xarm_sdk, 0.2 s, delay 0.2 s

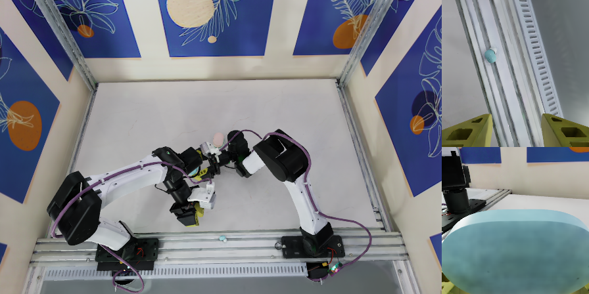R 261 96 85, -33 94 -3, 94 33 -2, 58. L 68 68 118, -53 -42 -74, -85 26 46, 35. Camera -179 -9 961, 52 0 -86, -2 -100 -1
right.set_servo_cartesian([260.9, 96.1, 85.0, -151.9, -87.9, 81.3])
right.set_gripper_position(529)
left.set_servo_cartesian([67.7, 67.7, 118.1, 148.0, -29.4, -90.1])
left.set_gripper_position(321)

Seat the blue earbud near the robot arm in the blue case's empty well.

right.set_servo_cartesian([258.7, 97.9, 85.8, -150.8, -87.8, 80.5])
right.set_gripper_position(164)
left.set_servo_cartesian([61.8, 45.8, 89.9, 161.5, -34.6, -117.7])
left.set_gripper_position(332)
